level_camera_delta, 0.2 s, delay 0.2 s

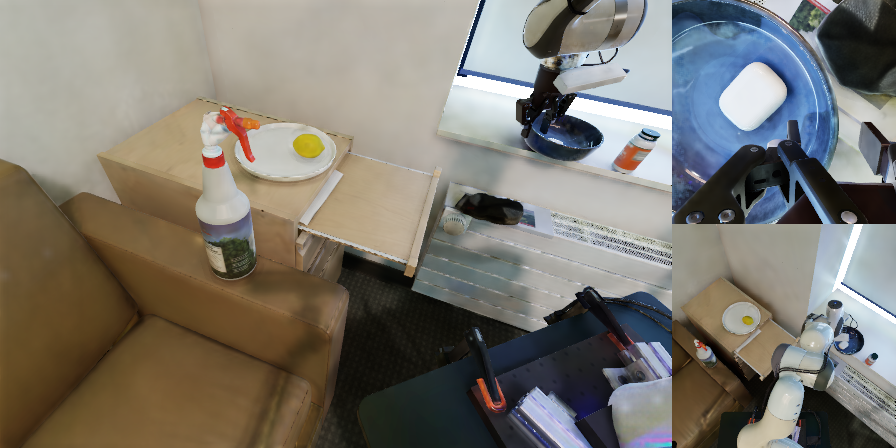R 540 378 762, 17 98 2, -97 17 -19, 50. Camera 484, 5 70 71, 100 -7 0

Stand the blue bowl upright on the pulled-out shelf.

R501508503501501500501
